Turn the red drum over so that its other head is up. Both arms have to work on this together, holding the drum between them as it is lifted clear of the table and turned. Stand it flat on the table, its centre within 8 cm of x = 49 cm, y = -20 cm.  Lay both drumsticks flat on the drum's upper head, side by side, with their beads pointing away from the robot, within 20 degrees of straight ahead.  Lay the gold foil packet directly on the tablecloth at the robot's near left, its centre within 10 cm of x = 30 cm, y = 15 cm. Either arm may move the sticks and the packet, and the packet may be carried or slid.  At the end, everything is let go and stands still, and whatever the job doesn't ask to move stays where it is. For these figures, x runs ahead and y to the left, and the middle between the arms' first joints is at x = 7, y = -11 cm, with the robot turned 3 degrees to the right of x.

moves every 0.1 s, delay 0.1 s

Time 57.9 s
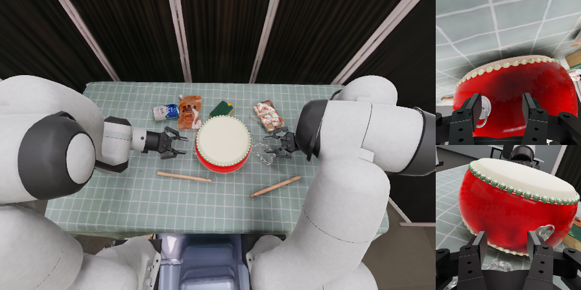C569 R554691323403523496489467594042e565578282 L469694323587548502513473595043e431560264

R525463474553475475505e492431427 L494457472544535529500
R521468471552472476505e493437422 L493463472544538527500
R513479468551469479505 L493475471542541525505
R508489465550466481500 L494487472540544523505
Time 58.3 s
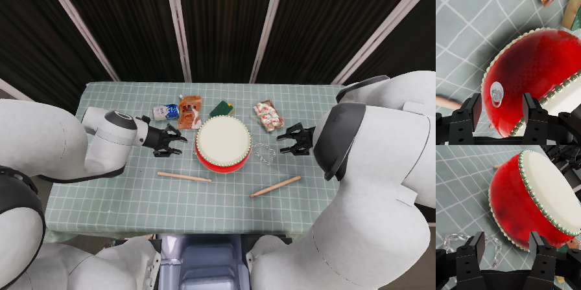C569 R565683319413549493456431557047e564563268 L468684318571571500555446564043e430549243

R502498463548463483500 L495496472538547522505
R499504462546460484500 L496502473536549521500
R497506462544457485500 L496504475533552521500
R497506463543455485500 L496503476531553521500
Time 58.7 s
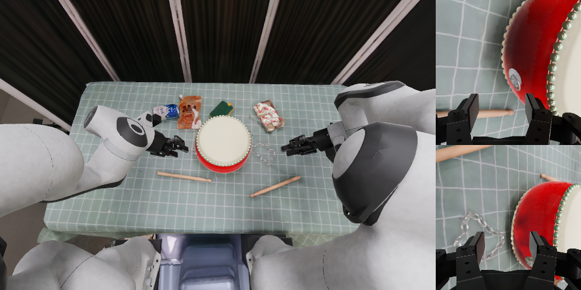C569 R569683311426566492434425498047e562554253 L467685311554584499584446508048e429546232

R497505465541453486500 L497501478529554520500
R498504466540452486500 L497500479527555519500
R498503466537450486500 L498500479524557518500
R497503467536449487500 L498500480522558518500
